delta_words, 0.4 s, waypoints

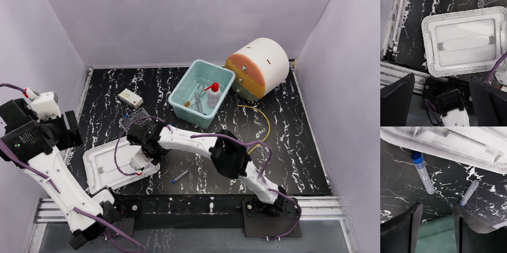R -131 882 418, -13 97 20, -76 -23 61, 39. L -379 622 318, -17 77 61, 96 -1 28, 67. Camera 949, -1 86 50, 100 1 0

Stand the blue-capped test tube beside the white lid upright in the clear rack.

R right 4 down 2 near 11 tipnear 3 ccw 1 tipright 1 open 1 L down 1 near 1 tipleft 1 open 1
